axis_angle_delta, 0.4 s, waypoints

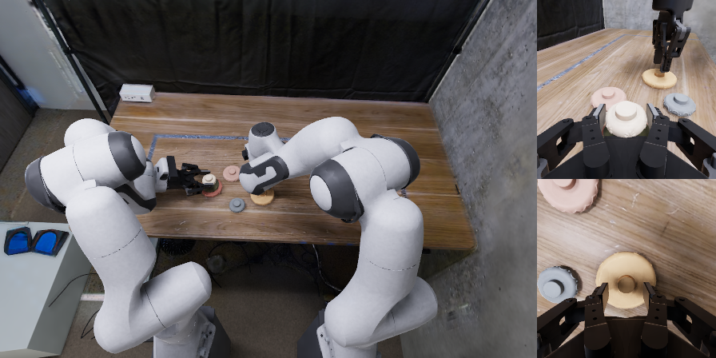R 486 26 58, 0 0 -100, 42 -91 0, 44. L 512 234 67, 28 -88 -37, -95 -31 1, 50. Camera -157 15 1114, 54 -1 -84, 2 -100 2

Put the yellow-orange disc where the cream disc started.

right position: -0.2 0.0 -1.2; rotation: -0.79 -0.22 -0.58 0.1; gripper: 4.4
left position: 0.1 -0.1 -0.5; rotation: -0.64 0.23 0.74 0.2; gripper: 0.9
